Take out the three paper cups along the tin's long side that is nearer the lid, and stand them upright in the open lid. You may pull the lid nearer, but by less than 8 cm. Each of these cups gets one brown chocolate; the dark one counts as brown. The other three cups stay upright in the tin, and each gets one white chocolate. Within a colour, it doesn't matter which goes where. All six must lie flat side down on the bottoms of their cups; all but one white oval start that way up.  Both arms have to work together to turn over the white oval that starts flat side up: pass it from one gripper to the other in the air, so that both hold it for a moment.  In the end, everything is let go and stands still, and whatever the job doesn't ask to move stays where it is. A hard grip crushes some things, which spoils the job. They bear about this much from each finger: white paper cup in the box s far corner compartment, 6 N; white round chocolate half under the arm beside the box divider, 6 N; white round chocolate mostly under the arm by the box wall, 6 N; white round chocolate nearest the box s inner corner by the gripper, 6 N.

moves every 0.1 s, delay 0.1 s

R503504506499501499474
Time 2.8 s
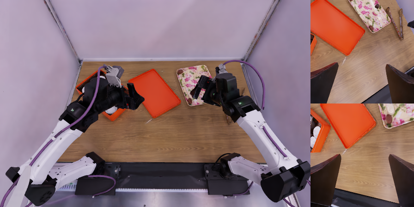C559 R547677365476558578592540498086 L473661352558542570581463455086

R506507513497502498474
R512515528494504496481
R518519541492506495500
R525519556491508493500
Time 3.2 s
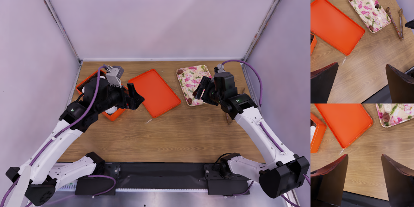C559 R548682368480563575592538494061 L473661352558542570581463455086

R527518566492509493500
R529517570492509492500
R530516571492509491500
R532518571492509490500
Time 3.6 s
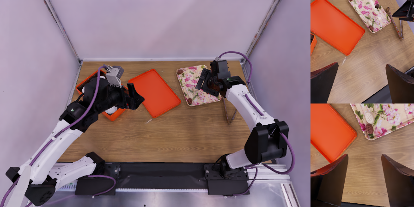C559 R556694387492576565594529479061 L473661352558542570581463455086

R535521568490510489500
R537526564489511488500
R538530561487512488500
R533538546487511488500
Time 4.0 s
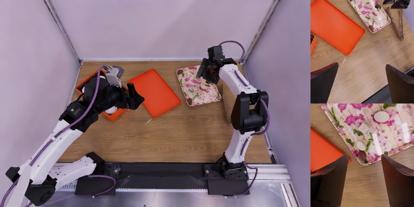C559 R563704409503583556593518468061 L473661352558542570581463455086

R528544532486511488500
R522544512488510490500
R517537505491509491500
R513525500495507494500
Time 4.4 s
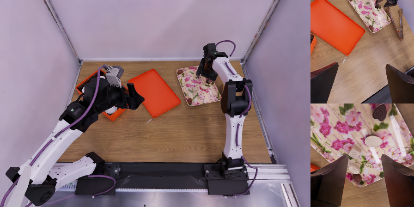C559 R569720420514589543592505460061 L473661352558542570581463455086

R510515502499506495500
R508506504501504496500
R507503504502504497500
R506503503501503497500
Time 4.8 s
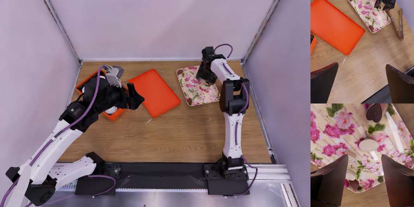C559 R570725420518590540590501457061 L473661352558542570581463455086

R506503502501503497500
R506503502501503497500
R506503502501503497500
R505503502501503498500
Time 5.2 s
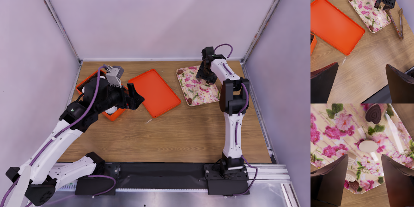C559 R571725420519590540590501457061 L473661352558542570581463455086

R504502501
R502502500
R501502500
hold
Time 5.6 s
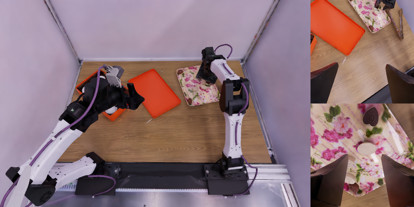C559 R571726420521589541589500455061 L473661352558542570581463455086

hold
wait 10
R501504499500499500500
R502509498
R502516498500498500500
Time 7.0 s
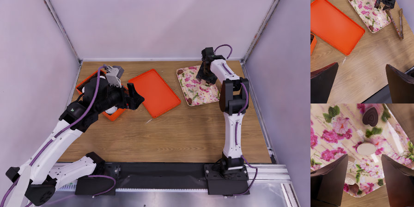C559 R572726420521589540589499454061 L473661352558542570581463455086

R502520497
R502518500
R501516502
R501513503
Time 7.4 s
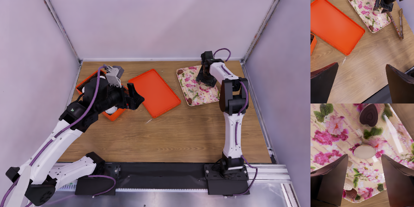C559 R572732419521589540589499454061 L473661352558542570581463455086

R501512503
R501512501
R501511500
R501511498
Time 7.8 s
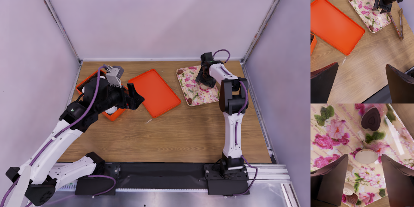C559 R572734420521589541589500454061 L473661352558542570581463455086

R501510498
R501510498
R501510498
R501510498
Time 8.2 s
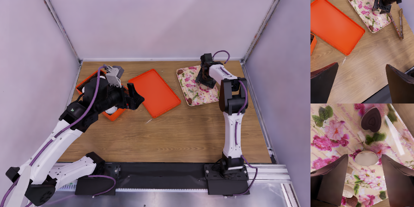C559 R572736420521588542589500454061 L473661352558542570581463455086

R501511497498498500500
R501509498
R501508498
R501506498
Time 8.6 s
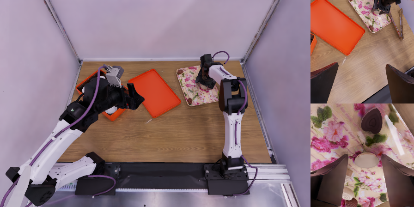C559 R572737420521589541589500455061 L473661352558542570581463455086

R501505498
R501505498
R501505498
R501505498
R501505498
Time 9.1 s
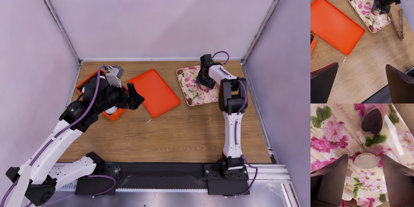C559 R572737420521589541590499456061 L473661352558542570581463455086

R501505497
R501505497
R501500497 L501500503502502498464
R500496497 L502501506504504496464
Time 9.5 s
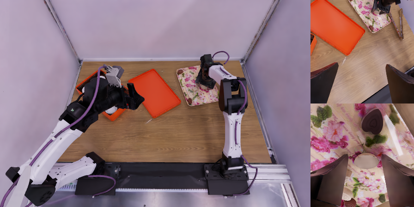C559 R572737420521589541590499456061 L473661352558542570581463455082

R500496497 L504502513509510491474
R500497497 L508498519516515486500
R500497497499500501472 L513493524523521481500
R500497497499500501472 L519486525529527477500
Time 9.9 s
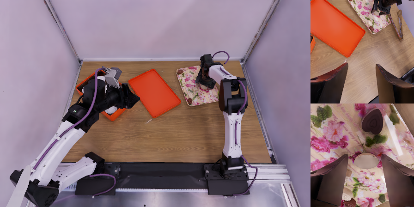C559 R572737420521589541590499457054 L472669358564536568576457451051

R499497497499500501479 L524479525533530475500
R498497497499500500492 L527474524536532474500
R498497497499500501492 L529470518536531474500
R498497497499500501492 L528469512535530475500
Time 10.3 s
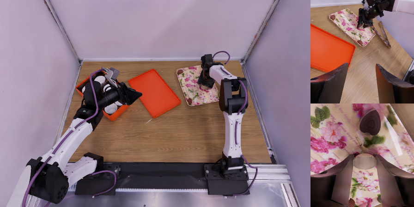C559 R573737420521589541590499457041 L476672367580511559557455432051

R498491497 L525467506534526477500
R498485497 L523468502532523479500
R498471497 L521474498525517484500
R498457497 L519477495519511489500
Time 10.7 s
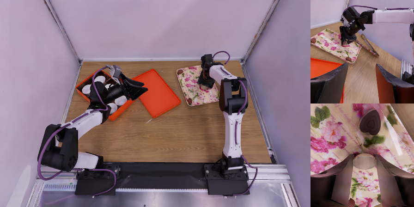C559 R572737419520590540590499457040 L484671375590484540532462413051

R496437498501500504490 L513476490515507493500
R494420501504499508490 L508476490511504496500
R481410493505497520490 L504483495507502497500
R469404483505495530490 L502488498504502498500
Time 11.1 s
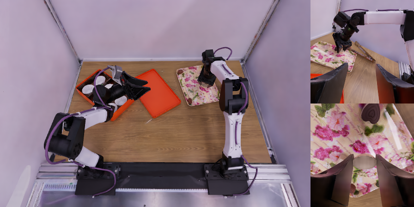C559 R571728418516592536591501458040 L487667373591476534526469409051

R453410470504493538490 L502489498504502498500
R439418463504492542490 L502490498503501499500
R429427459503491544490 L502492499
R424436455501490546490 L502493500
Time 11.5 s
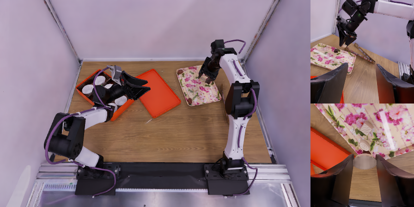C559 R561707411484591539588531463040 L487666372591474533525470408051

R423439456501490546490 L502494500
R422438458502490547490 L501496501
R421433461505490548490
R419427462507489548490
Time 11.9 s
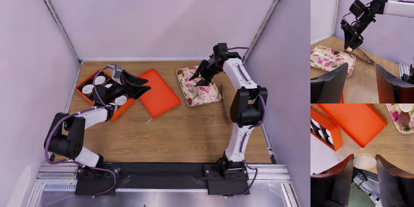C559 R543697397448579532570561464040 L487664372591473532525472407051

R420424463508489549490
R422422464508489549490
R427424466508489548490
R431425468508490547490
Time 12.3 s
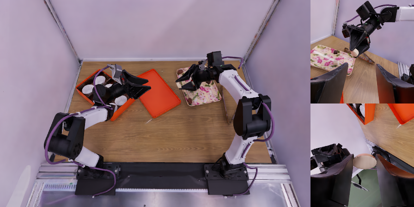C559 R519684383416547527537586466040 L487665373591474532525471408051

R439432474509491541490
R445436479510492536490
R456444484511494527490
R466450487511496519490
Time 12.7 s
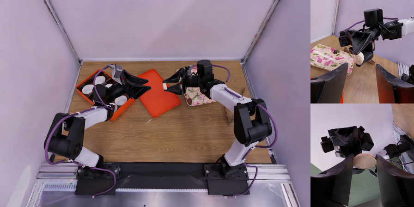C559 R504676377405522522514593466040 L487665373591474533525471408051

R481461493510498512490
R490474496507499508490
R494481498506500505490
R495486498506500504490
